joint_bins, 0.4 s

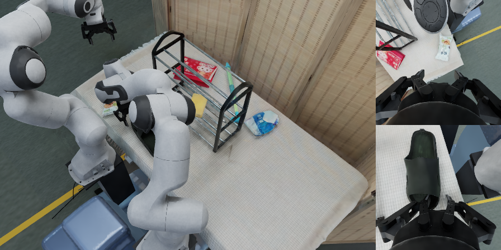R joints 40 46 34 -94 -26 110 144, 222 291 40, -12 -34 -93, -96 27 2, 43. L joints 2 -30 35 -134 17 108 101, 310 536 344, 0 -1 -100, -88 48 0, 85. Camera -145 -490 1299, 37 38 -85, 72 -70 0

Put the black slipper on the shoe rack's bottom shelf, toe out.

129 123 124 121 133 133 127 128 128 128 128 128 128 128 128 255
